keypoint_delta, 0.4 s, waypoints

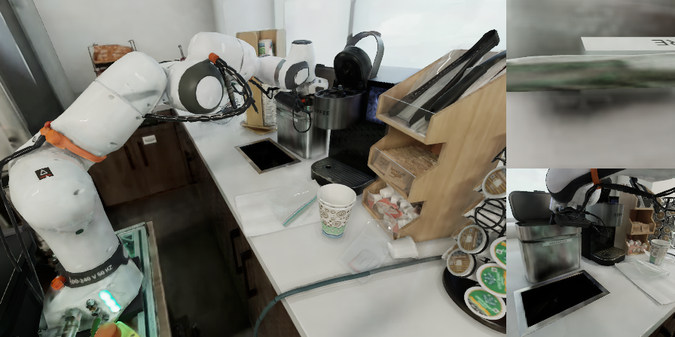R 189 393 1001, 10 97 24, -50 -16 85, 64. Camera 487, -4 50 87, 100 9 0

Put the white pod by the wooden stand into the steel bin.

R473355459512499499506499506
